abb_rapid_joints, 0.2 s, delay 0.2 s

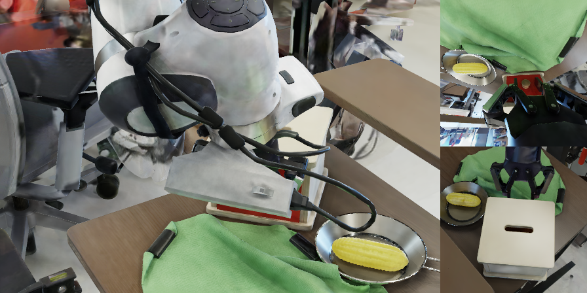R joints -2 43 21 -119 32 182 -64, 615 199 61, 30 30 -91, -68 73 1, 51. Camera 211 -428 592, 42 74 -52, 87 -49 0
MoveAbsJ [-1.8,43.2,21.1,-118.8,32.4,182.3,-64.4], vmax, fine, tool0;
g_MoveTo 51.4;

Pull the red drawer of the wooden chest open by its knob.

MoveAbsJ [-0.4,44.1,20.1,-117.8,32.0,182.4,-64.4], vmax, fine, tool0;
g_MoveTo 52.2;
